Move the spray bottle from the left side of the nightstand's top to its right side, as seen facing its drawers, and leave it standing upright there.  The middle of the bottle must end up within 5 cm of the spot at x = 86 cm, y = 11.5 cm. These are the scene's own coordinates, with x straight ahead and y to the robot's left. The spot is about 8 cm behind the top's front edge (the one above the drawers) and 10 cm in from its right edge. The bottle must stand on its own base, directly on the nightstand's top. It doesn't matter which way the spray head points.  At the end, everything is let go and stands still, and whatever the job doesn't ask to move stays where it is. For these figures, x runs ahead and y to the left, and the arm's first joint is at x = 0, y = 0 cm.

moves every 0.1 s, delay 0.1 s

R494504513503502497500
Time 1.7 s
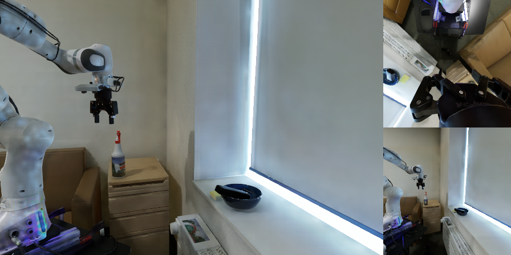C508 R400535511500600500411500545089e349455403

R488508527506505494500
R487508527506505494500
R482512532507506492500
R480514535508507492500
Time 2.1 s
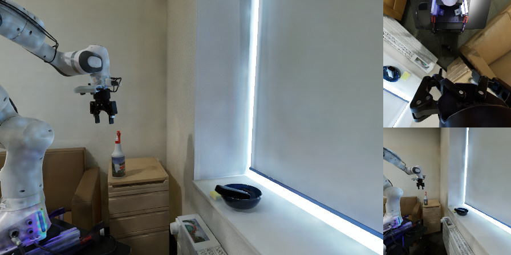C508 R398536517505600504412502547089e348455405

R479515540509508491500
R478516542510509490500
R479517543510509489500
R481517542510509489500
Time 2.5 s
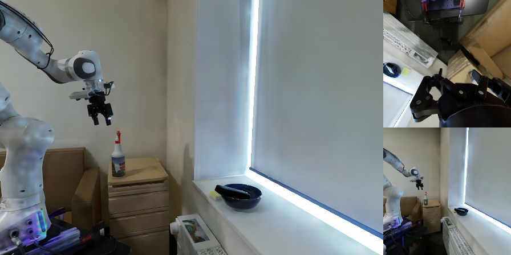C508 R391540529514598512416505554089e347454408

R484517541509509488500
R487516542509509488500
R488516542509509488500
R488515543510509489500
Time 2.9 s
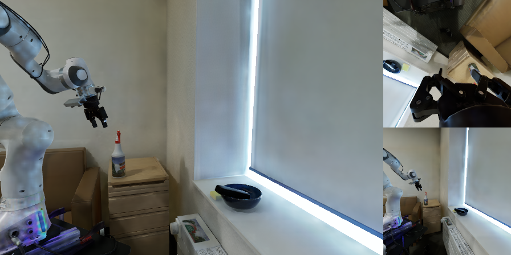C508 R384544541526595520421509561089e346453414

R488514545510509489500
R488513547510509489500
R487513549510509489500
R486513550510509490500
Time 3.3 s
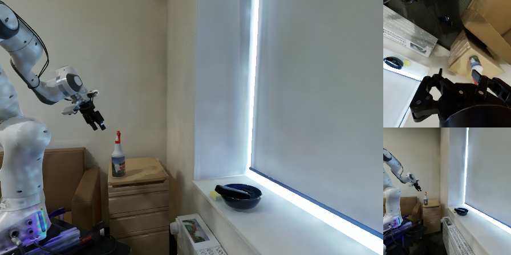C508 R380548553539588526428512568089e345452424

R485513551510509491500
R485514552511508491500
R485514552511508492500
R486515551510509492500
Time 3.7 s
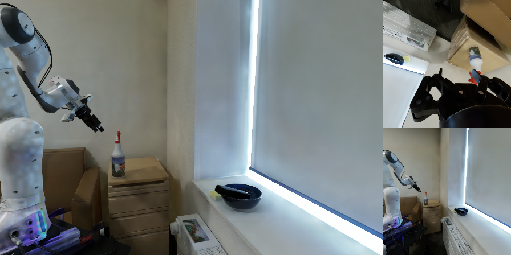C508 R375552565551580532434513574089e348452438

R486514552510510493500
R485515554510510493500
R484517555510510494500
R483521555510510494500
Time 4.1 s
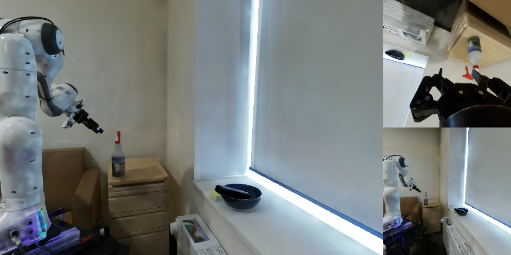C508 R371555578563569535442512580089e361454455

R482524554510509494500
R484524552510509493500
R486524552510509491500
R487522551510510490500
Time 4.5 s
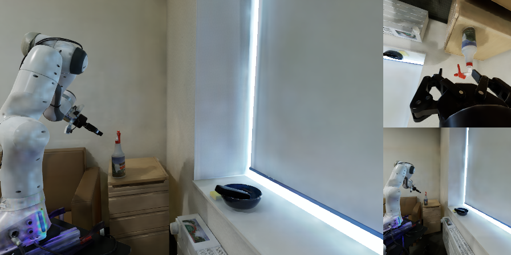C508 R366561591570561537449507585089e371464475

R488520548509509490500
R491515538507508493500
R494513533506507494500
R498509528506506494500
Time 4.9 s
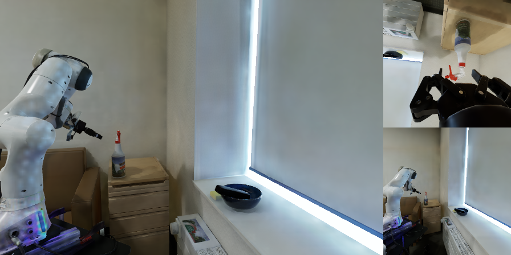C508 R362567603577552536455505589089e369476490

R500506526505505494500
R499505522505505494500
R499504518504504495500
R499503515504504495500
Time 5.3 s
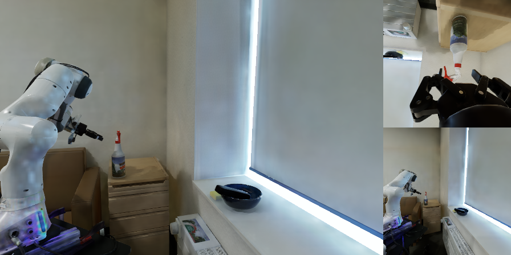C508 R361569610581547535459503591089e365484496

R499502513504503495500
R499501512504503495500
R499501511503503495500
R500501510503503496500
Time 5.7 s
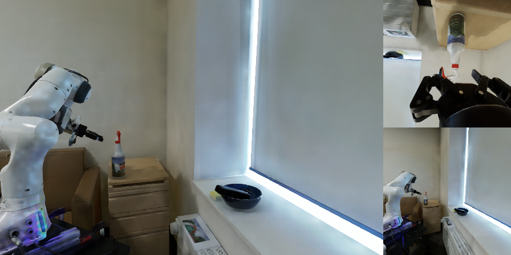C508 R360571613583544534461501592089e363488500

R500500508503502496500
R501499505502502497500
R502497503502501497500
R502496502502501497500
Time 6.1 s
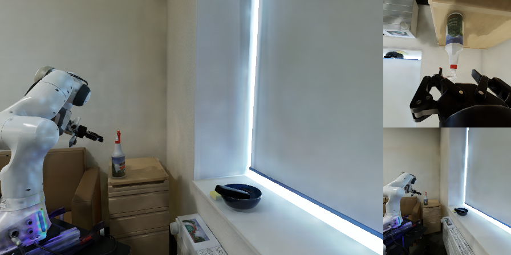C508 R360572615584543534462501593089e361491501

R502496501502501497500
R501496501501501497500
R500497500
hold
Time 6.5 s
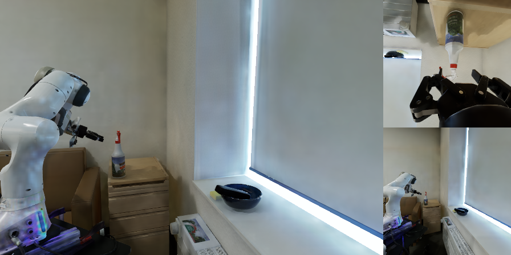C508 R360571615585542533463500593089e361492501

hold
hold
hold
hold
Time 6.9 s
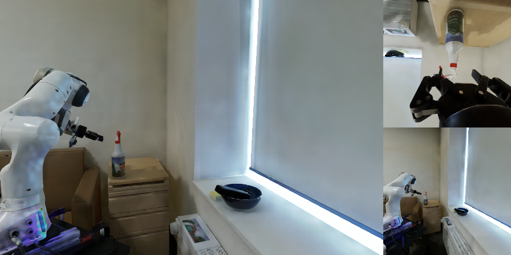C508 R360571616585540533463501593089e360492502

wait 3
R511511503
R522521507
R531530511
R525527511
R528527513500498503500
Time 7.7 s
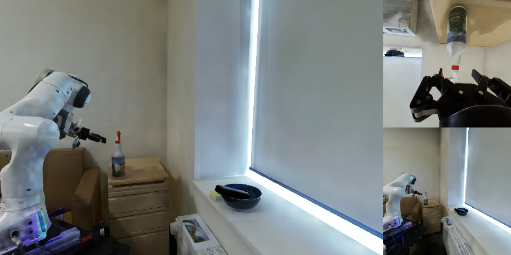C508 R366575616586539532465502593089e361494503

R530524515501498503500
R532522517501498503500
R527518515501498503500
R522516513500499503500
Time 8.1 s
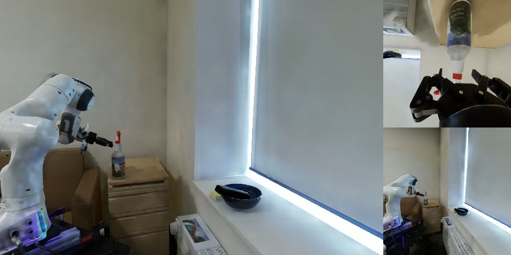C508 R375582620586539532464501593089e364497504

R517513512500498503500
R510509510
R506507508
R503505506500498502460
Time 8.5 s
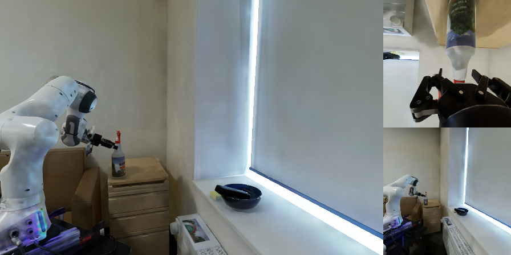C508 R381585622586539532465500594089e366500505

R501504505499498502460
R500503504499498502460
R499503504499498502460
R499503504499498502460
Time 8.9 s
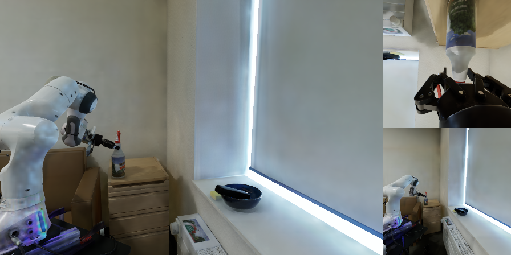C508 R382585622586539532465500594062e367500505

R499503504499498502460
R500503503499498501460
R500503502499498501460
R500503502499499501460
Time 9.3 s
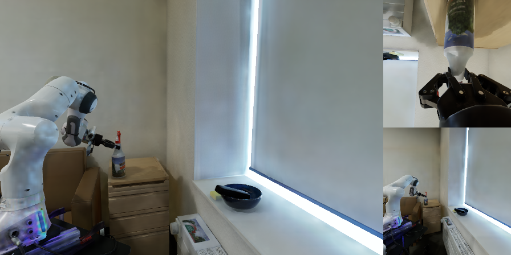C508 R381585623586540533464500593043e367500505

R500503501500499501460
R500503500
R500503500
R500503500
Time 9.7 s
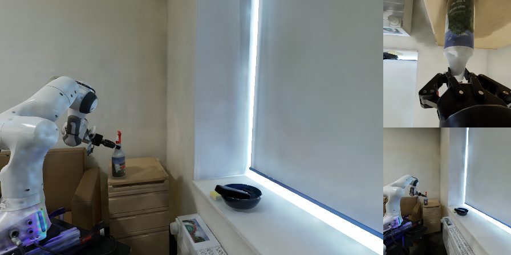C508 R382585624585540534463501593043e367500505

R499503499
R499497499
R499491499
R501482500
R504473500
R504473498
R504474496
R502477493
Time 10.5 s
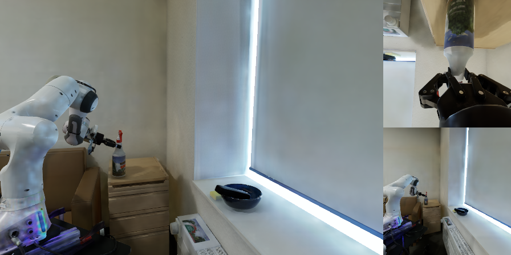C508 R382584625584541535462498592043e368499505

R500480492498502498490
R500482492498502498490
R500482491498502498490
R500483491498502498490
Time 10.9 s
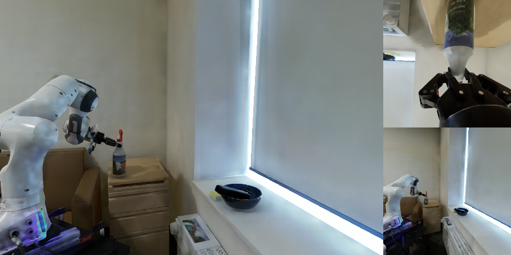C508 R383582626584542536462498592043e368498504

R500486491498502498490
R500492493
R500497495
R501502498
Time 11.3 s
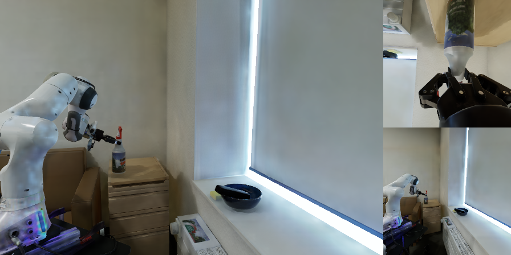C508 R383578624585541534463500593043e368496503

R501503500
R501503501
R501502502
R501501502
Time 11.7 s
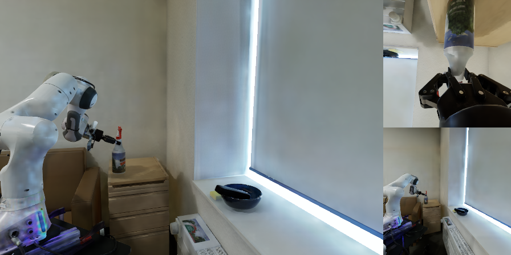C508 R383578623585541533463501593043e368496503

R501501502
R501501502
R501501502
R500501503
R500501503
R499501503
R499501503
R513499506
R528497509
R541497512
R548497515
R545498515
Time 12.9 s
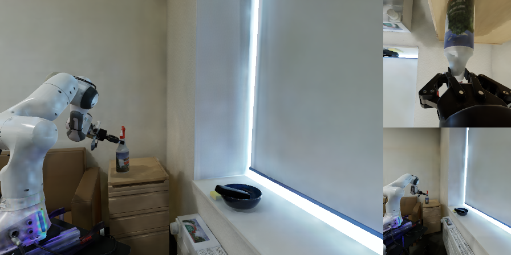C508 R390577624586540532465500594043e370496503

R543497516499497501490
R542498516499496500490
R537498516500496499490
R539500517500496499490
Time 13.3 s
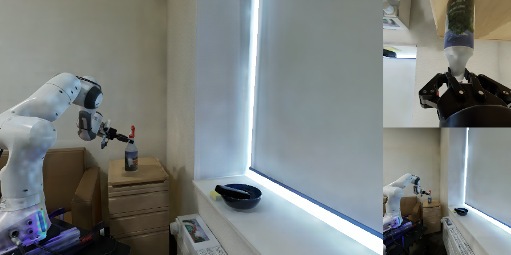C508 R404576627586541531466500594043e375496503

R541501518499496499490
R538502518499496499490
R540504518499496499490
R542506519499496499490
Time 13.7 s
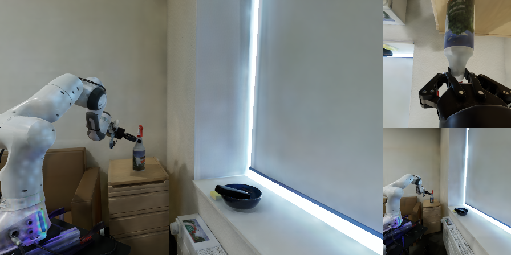C508 R417576630586541531466500594043e378498503

R539507518499496499490
R534512517499497499490
R527515515500497499490
R521517514500497499490
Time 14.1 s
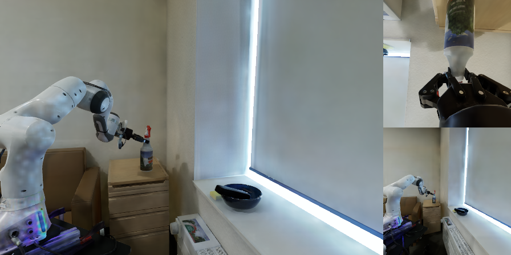C508 R428577633586541531466500594043e382502504

R516516513500496499490
R513513512499496499490
R512510511499496499490
R509506510499497499490
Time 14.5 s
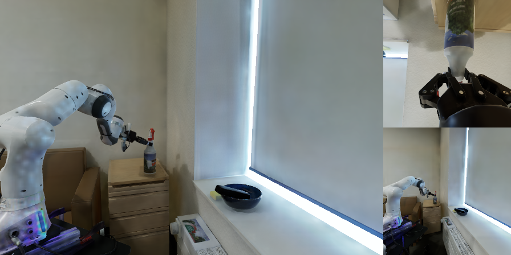C508 R433582635586541531466500594043e383507505

R506507509499497499490
R503508508499496499490
R502510507499496499490
R501511506500496499490
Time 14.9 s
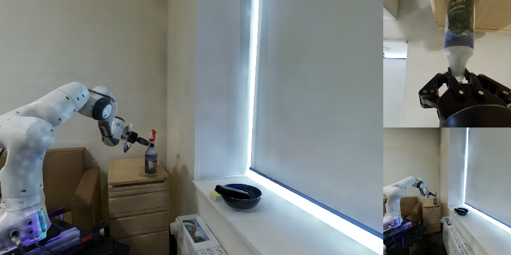C508 R435584635586541531466500594043e384509506

R502509506500497499490
R502506506500497499490
R501505506500497499490
R500505505500497499490
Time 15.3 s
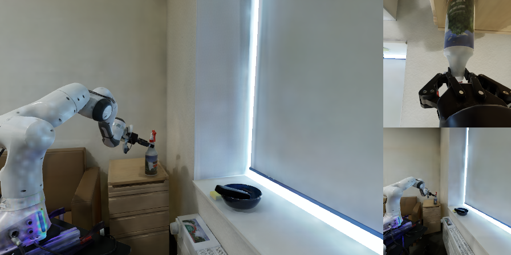C508 R435585636585541531466500594043e384510506

R500505505500497499490
R500505505500497499490
R500505504
R500504503
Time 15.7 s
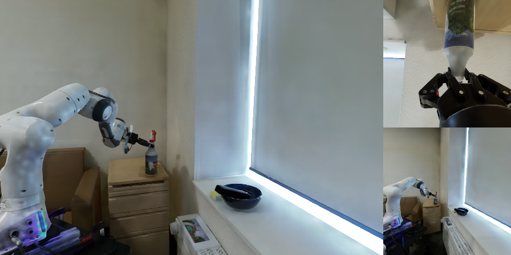C508 R435585636585541533464500593043e384510506

R500504502
R500504500
R499504500
R499504499
